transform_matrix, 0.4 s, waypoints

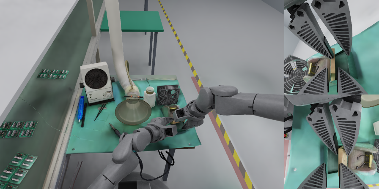R 596 -271 65, 36 8 -93, 90 21 37, 30. L 614 -224 55, 64 -59 -48, -68 -15 -72, 20. Camera 14 -24 816, 73 -5 -68, -4 -100 3
right matrix: -0.222 0.905 0.363 0.596 0.975 0.207 0.081 -0.271 -0.002 0.372 -0.928 0.065; gripper: 0.030
left matrix: -0.352 -0.682 0.641 0.614 -0.790 -0.151 -0.594 -0.224 0.502 -0.716 -0.485 0.055; gripper: 0.020

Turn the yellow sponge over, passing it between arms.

right matrix: -0.220 0.905 0.364 0.596 0.976 0.204 0.082 -0.270 0.000 0.373 -0.928 0.065
left matrix: -0.360 -0.674 0.645 0.614 -0.785 -0.155 -0.600 -0.225 0.504 -0.722 -0.474 0.056; gripper: 0.004
